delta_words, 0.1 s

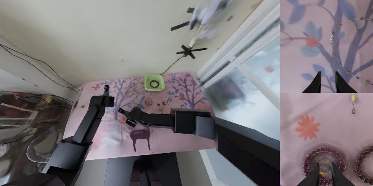R -57 594 120, -21 97 10, 42 0 91, 16. L -215 539 232, 0 93 37, 100 1 -1, 20. Base. Camera 612, 0 87 50, 100 0 0

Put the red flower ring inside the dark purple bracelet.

R down 2 near 4 tipaway 0 close 16 L tipaway 0 open 1 B500500500
